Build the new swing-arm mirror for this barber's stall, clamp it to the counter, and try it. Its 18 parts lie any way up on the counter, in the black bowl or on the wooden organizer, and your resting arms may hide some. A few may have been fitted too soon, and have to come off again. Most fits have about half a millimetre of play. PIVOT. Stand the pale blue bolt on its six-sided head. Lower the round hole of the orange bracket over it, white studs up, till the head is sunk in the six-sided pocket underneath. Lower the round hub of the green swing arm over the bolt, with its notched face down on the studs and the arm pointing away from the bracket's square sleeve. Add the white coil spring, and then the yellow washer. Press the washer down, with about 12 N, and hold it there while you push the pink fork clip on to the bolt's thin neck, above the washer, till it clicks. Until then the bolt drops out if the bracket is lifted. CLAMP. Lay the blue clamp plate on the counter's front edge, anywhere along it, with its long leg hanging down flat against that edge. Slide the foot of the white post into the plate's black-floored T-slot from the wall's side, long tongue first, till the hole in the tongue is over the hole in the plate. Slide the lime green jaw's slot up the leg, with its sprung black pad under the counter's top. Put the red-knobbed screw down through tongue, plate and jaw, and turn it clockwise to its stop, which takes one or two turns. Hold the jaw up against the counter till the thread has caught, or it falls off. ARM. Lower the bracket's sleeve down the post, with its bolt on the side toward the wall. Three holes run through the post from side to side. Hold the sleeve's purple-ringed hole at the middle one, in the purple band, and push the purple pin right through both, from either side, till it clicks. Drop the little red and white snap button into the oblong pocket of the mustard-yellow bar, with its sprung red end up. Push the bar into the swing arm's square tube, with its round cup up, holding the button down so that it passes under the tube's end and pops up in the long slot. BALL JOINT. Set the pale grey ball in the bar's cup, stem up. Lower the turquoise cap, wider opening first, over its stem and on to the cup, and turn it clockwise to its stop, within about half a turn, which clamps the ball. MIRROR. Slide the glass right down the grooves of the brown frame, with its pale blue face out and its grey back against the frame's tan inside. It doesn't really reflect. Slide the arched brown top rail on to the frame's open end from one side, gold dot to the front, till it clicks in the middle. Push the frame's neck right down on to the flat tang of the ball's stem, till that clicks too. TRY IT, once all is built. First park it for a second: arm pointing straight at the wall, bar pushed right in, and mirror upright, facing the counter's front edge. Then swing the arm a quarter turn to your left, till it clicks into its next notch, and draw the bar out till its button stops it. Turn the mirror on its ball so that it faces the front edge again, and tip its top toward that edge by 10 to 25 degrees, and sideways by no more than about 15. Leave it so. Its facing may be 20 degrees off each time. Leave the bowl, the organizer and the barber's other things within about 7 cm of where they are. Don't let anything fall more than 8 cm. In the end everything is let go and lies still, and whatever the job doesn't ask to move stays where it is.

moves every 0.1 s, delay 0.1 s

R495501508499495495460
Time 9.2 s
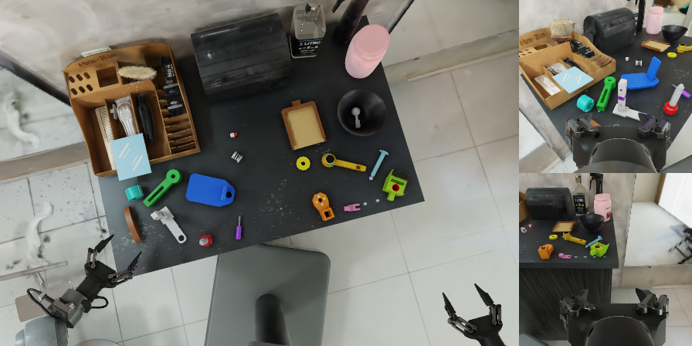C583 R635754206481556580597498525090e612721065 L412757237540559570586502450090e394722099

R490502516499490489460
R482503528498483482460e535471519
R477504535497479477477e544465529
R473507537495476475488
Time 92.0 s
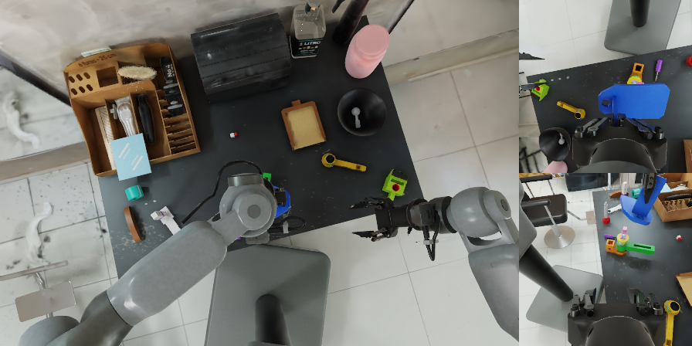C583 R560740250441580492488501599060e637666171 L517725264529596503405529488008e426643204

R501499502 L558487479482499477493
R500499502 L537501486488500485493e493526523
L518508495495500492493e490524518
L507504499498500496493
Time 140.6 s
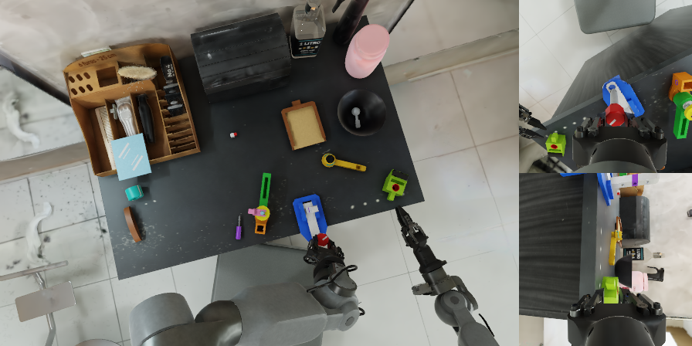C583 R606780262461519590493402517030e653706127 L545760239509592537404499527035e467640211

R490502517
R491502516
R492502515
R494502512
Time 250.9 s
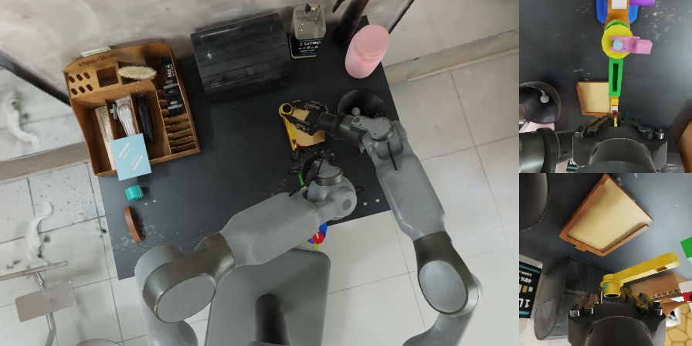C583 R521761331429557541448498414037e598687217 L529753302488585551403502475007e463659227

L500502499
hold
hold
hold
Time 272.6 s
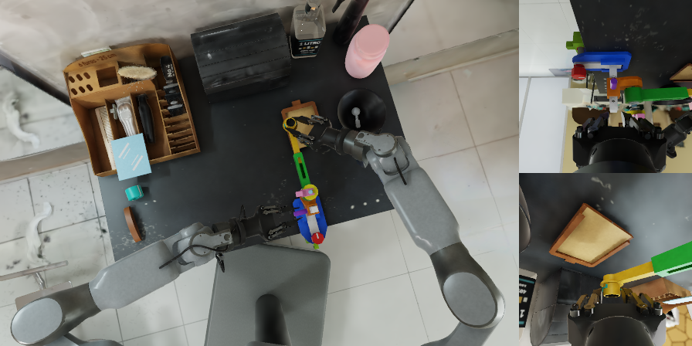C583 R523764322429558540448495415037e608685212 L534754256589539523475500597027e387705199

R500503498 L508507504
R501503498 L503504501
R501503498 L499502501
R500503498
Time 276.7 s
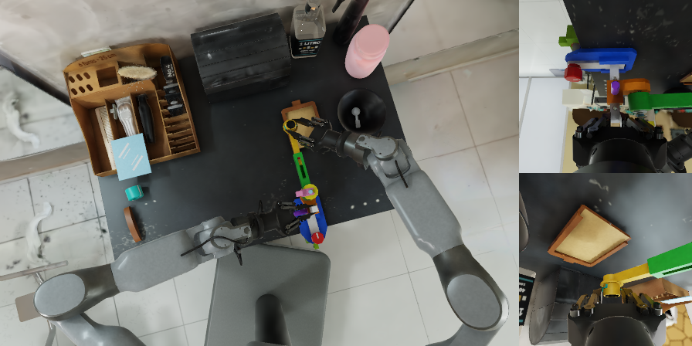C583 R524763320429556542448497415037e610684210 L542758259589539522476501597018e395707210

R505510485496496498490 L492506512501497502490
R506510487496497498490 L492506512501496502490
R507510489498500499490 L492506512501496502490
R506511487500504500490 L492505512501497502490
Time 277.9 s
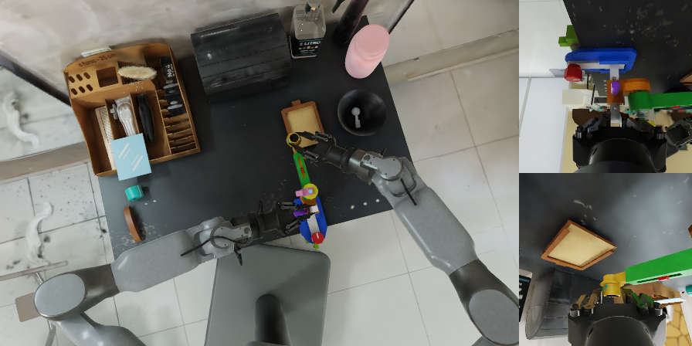C583 R527763310429555544447500415037e618681203 L542758259589539522475501597018e395707210

R503509486495499498490 L492506512500497502490
R505509490497499498490 L492506512501497502490
R505509492 L492506512501497502490
R505509491 L492506512501497502490
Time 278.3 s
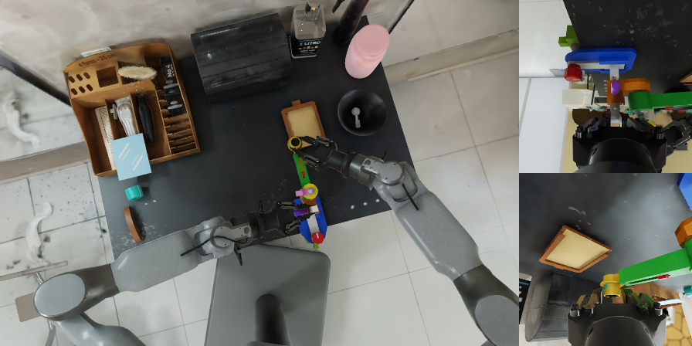C583 R527763306429556542448498415037e620680202 L542758259589539522475501597018e395707210

R500500500500500500490 L492506512501497502490
R500500500 L492506512500497502490
L492506512500497502490
R501502500 L492506512500496502490
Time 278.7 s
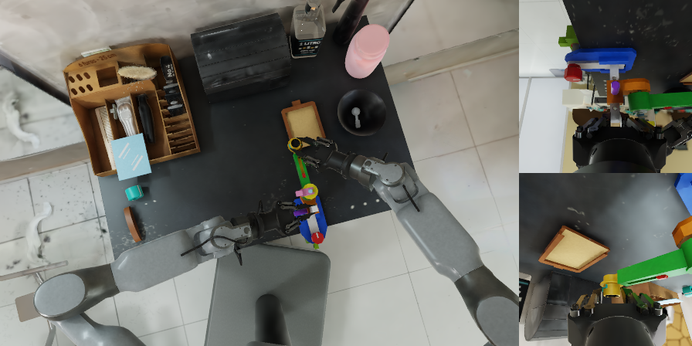C583 R527763306429556542448498415037e620679201 L542758259589539522476501597018e395707210

R501502500 L493506512501496502490
R501502499 L493506512501497502490
R501502499 L492505512501497502490
R501502500 L492505512501497502490
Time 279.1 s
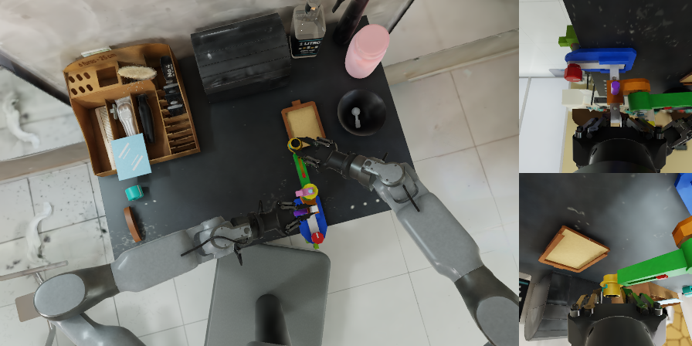C583 R527763306429556542448498415037e620679201 L542758259589539522475501597018e395707210

R501502500 L492506512500497502490
R501502499 L492506512500497501490
R501502499 L492506512501497501490
R501502500 L493505512501497502490
R501502500 L493505512500497502490
R501502500 L492506512500497502490
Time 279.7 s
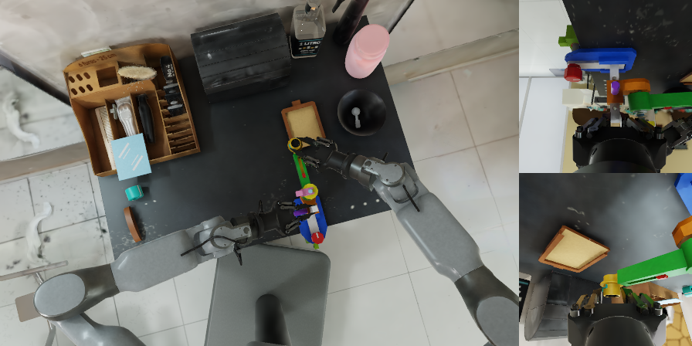C583 R527763306429556542448498415037e620679201 L542758259589539522475501597018e395707210

R501502499 L492506512501496502490
R501502499 L492505512501496502490
R501497502500501500490 L494505510500497502490
R501492504501501500490 L495504508500498501490
R501491504 L497502503500499501490
R501491505502501501490 L500500499500500500490
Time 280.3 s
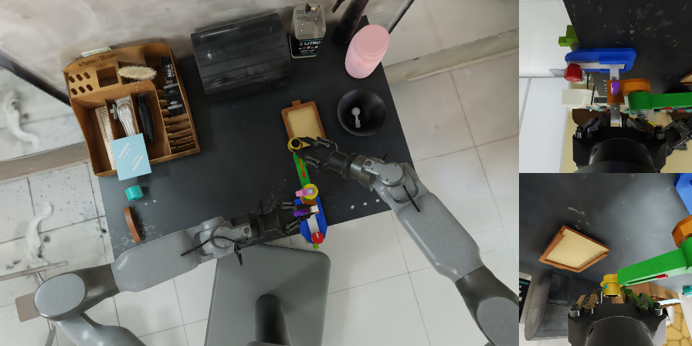C583 R527762306429557542448498415037e620679201 L542758259589539522475501597018e395706210

R501492505502501501520 L500501500500500500514
R501493504501501501520 L499501500500500500511
R501493504501501501516 L499500501500500500508
R501493505
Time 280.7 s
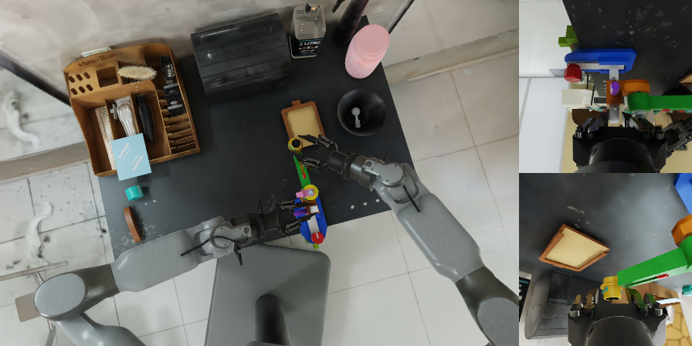C583 R527762306429556542448498415055e620679201 L542759259589539523475501597028e395706210

R501493505
R501493505
R502495504
R502497503
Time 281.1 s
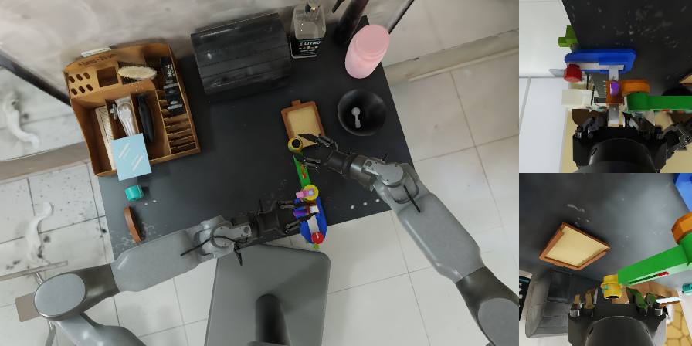C583 R527761307429555543448498415055e620679201 L542759259589539523475501597028e395706210

R501498502
hold
hold
hold
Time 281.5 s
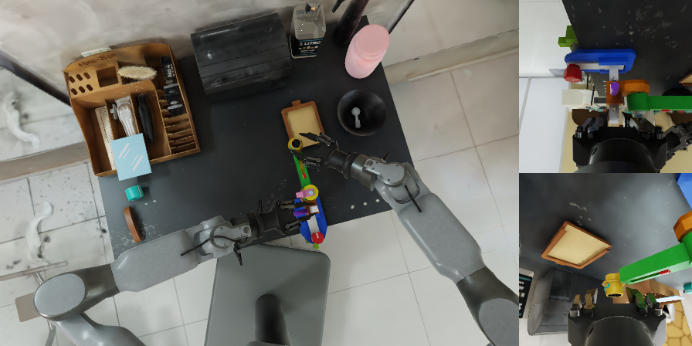C583 R527760307429555543447498415055e621678200 L542759259589539523475501597028e395706210

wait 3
R507494496
R515489491
R537481487
R555477484
R551481492
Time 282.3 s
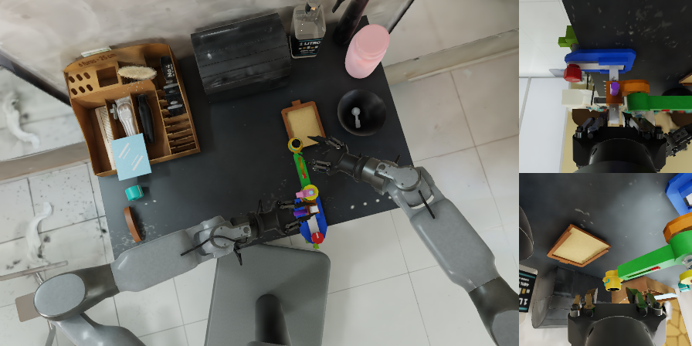C583 R539753302428555543448498415055e626676194 L542759259589539523475501597028e395706210

R536489497
R516498498
R507501500
R501502499
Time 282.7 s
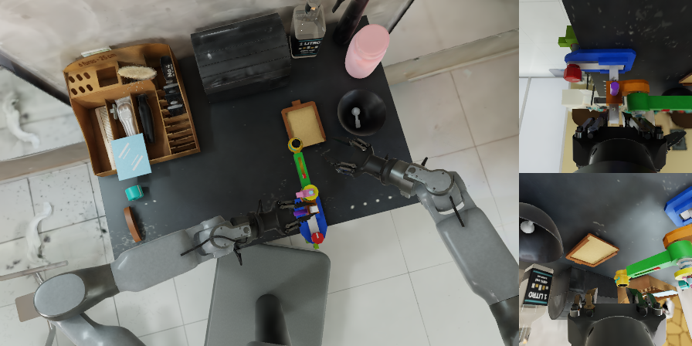C583 R548750302429555544447499415055e631675188 L542759259589539523475501597028e395706210

R500502498
R501502498
hold
hold
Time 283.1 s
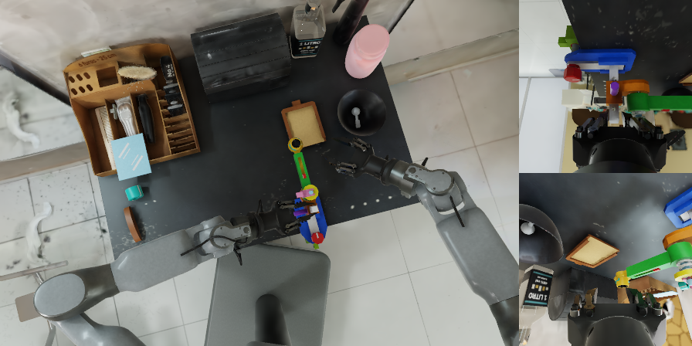C583 R548751302429555544447499415055e631675188 L542759259589539523475501597028e395705210

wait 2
Le503486504
Le507472508
Le511466510
L499502500e513464509
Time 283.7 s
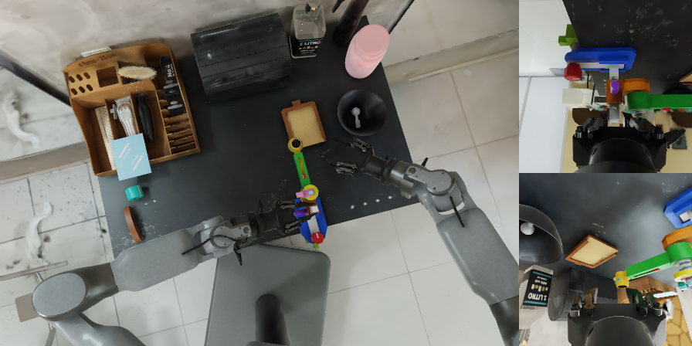C583 R548751302429555543447498415055e631675188 L542758259589539522476501597028e397699212

Le515461509
L498499503e515463508
L497500503
L496500504
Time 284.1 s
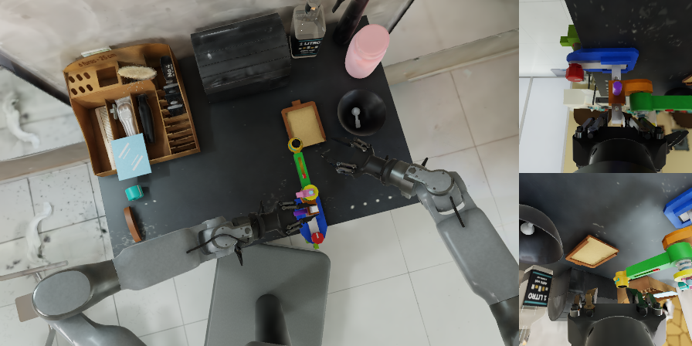C583 R548751302429555543447498415055e631675188 L542759258589539522476501597028e400691214

L497499503
L499499502
hold
hold
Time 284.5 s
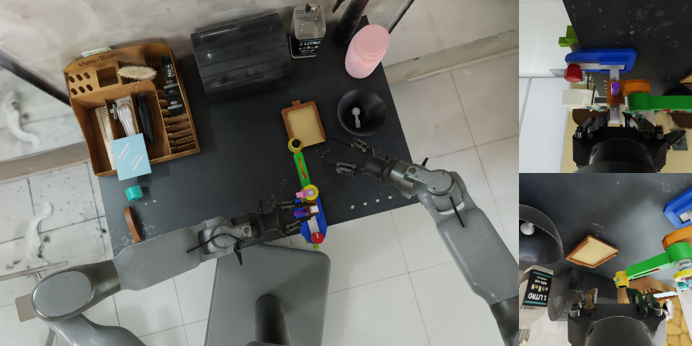C583 R548751302429555543447498415055e631675188 L542759259589539522475501597028e401688215

hold
hold
hold
hold
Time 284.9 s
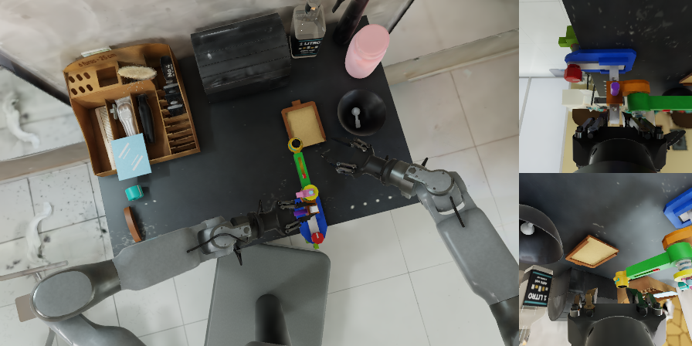C583 R548751302429555543447498415055e631675188 L542759259589539522475501597028e401687214

L495498499
L491496498
L486488495
L484481492
L494459496500497501540
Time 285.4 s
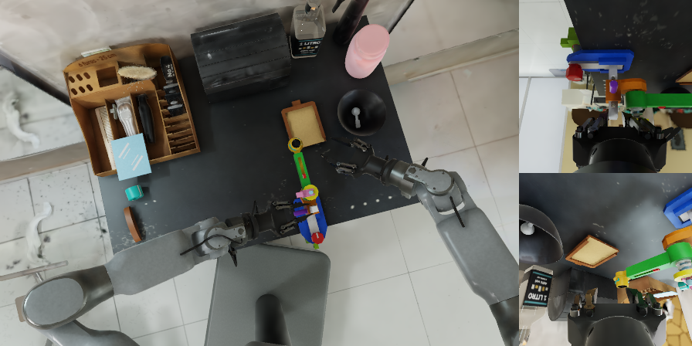C583 R548751302429555543447498415055e631675188 L536754258589539523475501597028e397685209

L505442499499494501540
L501431509500488501530
L487437520498480502511
L468451526497475502500
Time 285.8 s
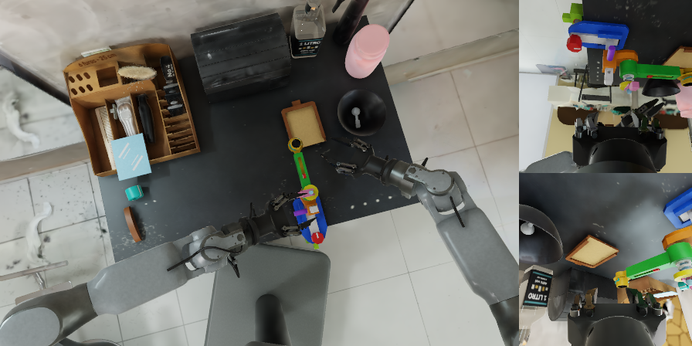C583 R548751302429555543447498415055e631675188 L534732264581544539455504589068e392679201

L454463528496473503500
L443481525495472504500
L440486521497473503500
L436497514497475503500
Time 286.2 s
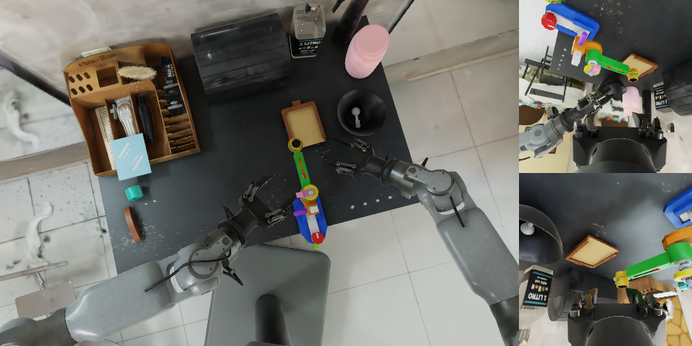C583 R548751302429555543447498415055e631675188 L511722276557551565423506563068e387678191

L435502510496476503500
L435508503495477503500
L435509500496477503500
L435514495496478502500
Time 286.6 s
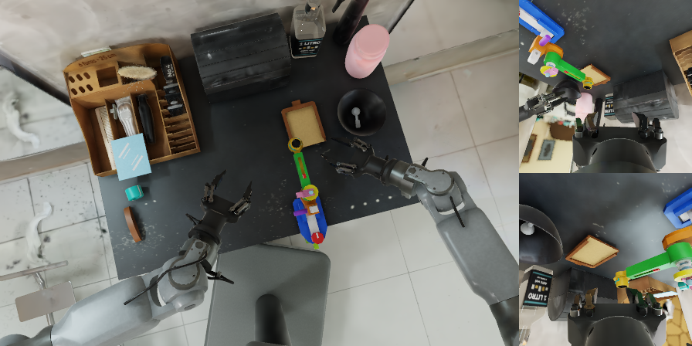C583 R548751302429555543447498415055e631675188 L482724279528557577405505531068e381684182

L437517491496479501500
L438522487495480501500
L440524485495481501500
L442528482495482501500
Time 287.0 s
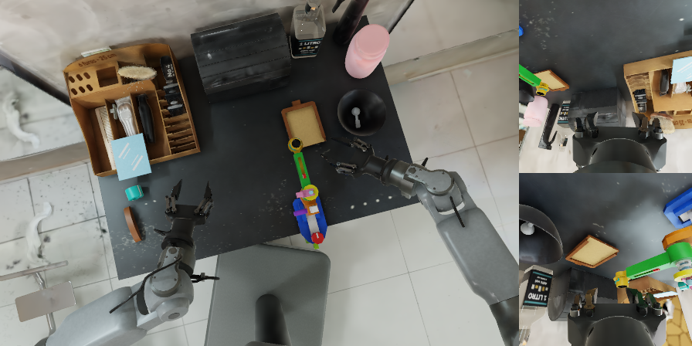C583 R548751302429555543447498415055e631675188 L455732275502562578400503500068e376696172

L444531480495482501500
L446536479495484500500
L449540480495485500500
L452546481495486500500
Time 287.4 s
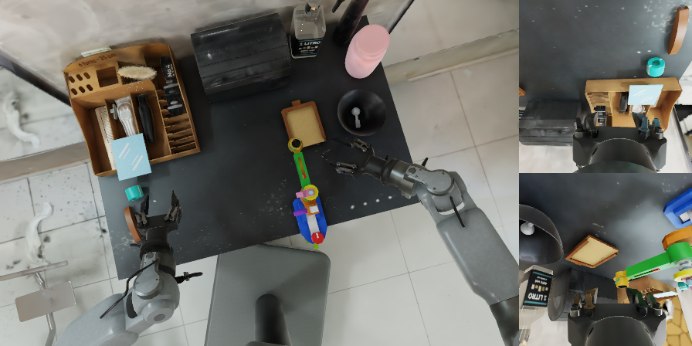C583 R548751302429555543447498415055e631675188 L431746268483567572403502476068e375713160

L454549483495488500500
L457554489495491500500
L460556495497493499500
L472544498497496499500
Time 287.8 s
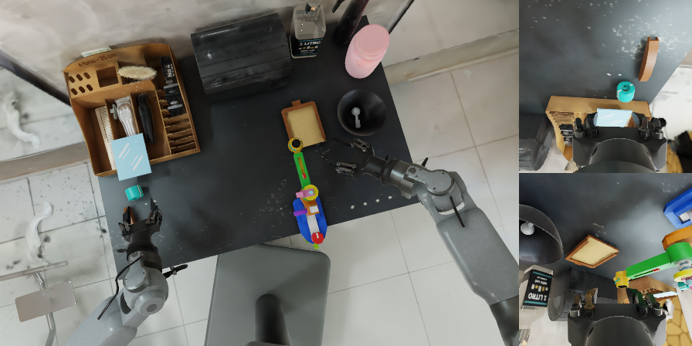C583 R548751302429555543447498415055e631675188 L414765264474570567407500463068e376724148

L483529498497498500500e500497490
L492511501e499494497
L496505500
hold
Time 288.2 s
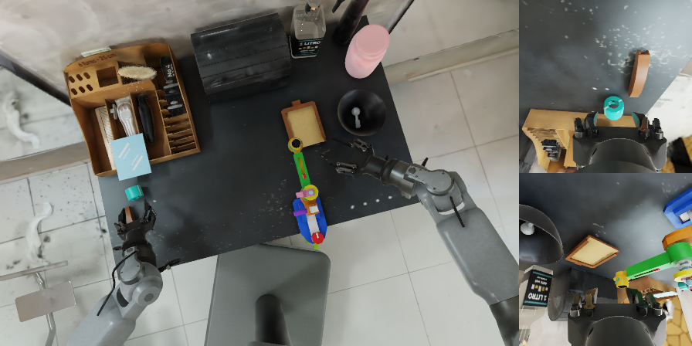C583 R548751302429555543447498415055e631675188 L410773264473572564408500461068e376725144

hold
hold
R504502509498504499469
R508504518496509499469
R518507531492518497478
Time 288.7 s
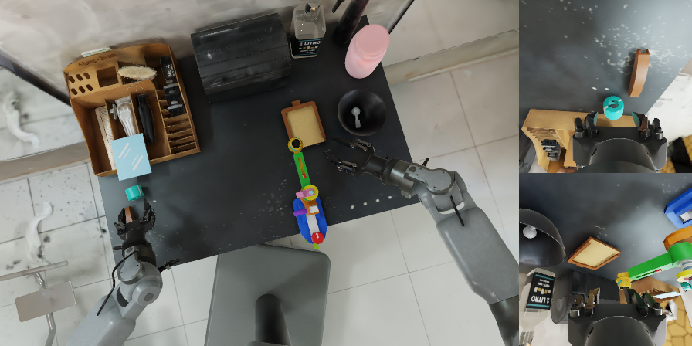C583 R550752305432557546442496419030e629675189 L410773264473572564408499461068e376725144

R526511539488524495494
R530512537488525493500
R532512534488526492500
R533515524487525491500
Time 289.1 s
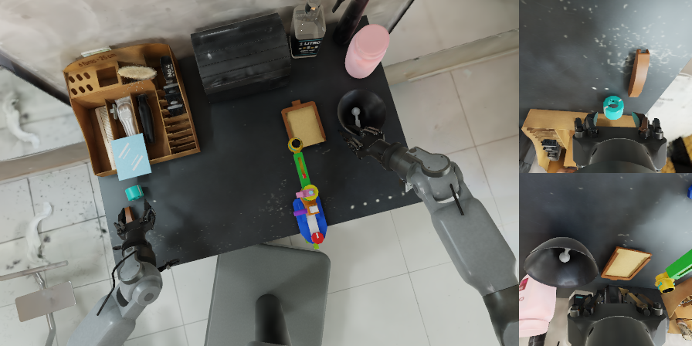C583 R565758319458572555415490448025e624672195 L410773264473571564408499461068e376725144

R532516518487524490500
R530526510485523488500
R526532506485521488500e454493530
R513529506491513492500e459496525
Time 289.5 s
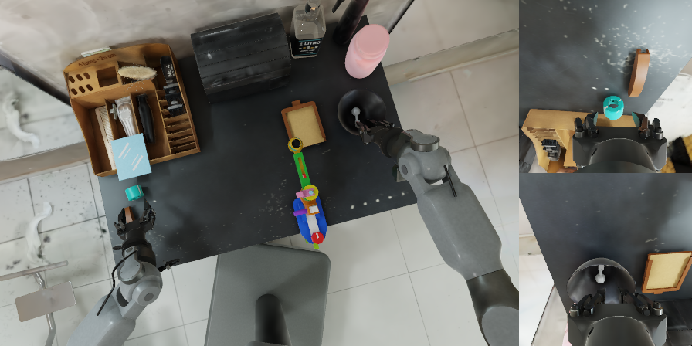C583 R578768323487587547402495483025e614671202 L410773264473571564408499461068e376725144

R505523508496505494500
R501513505498501497500
R500506501
hold
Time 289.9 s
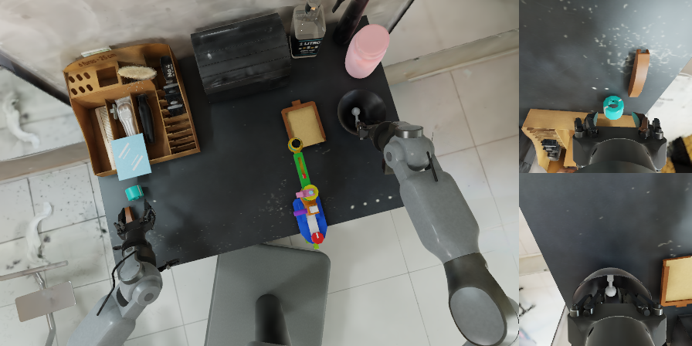C583 R580774324494590544401500487025e605671208 L410773264473571564408499461068e376725144

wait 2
L499505505
L497510511501500500500
L493519516
L490525520
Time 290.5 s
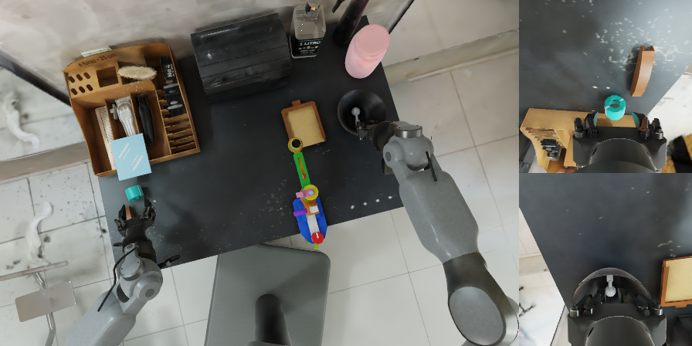C583 R580773324494590544401500487025e605671208 L409776268473571566408500462068e376722147

L491520515
L493512509
L497505504
L499502501
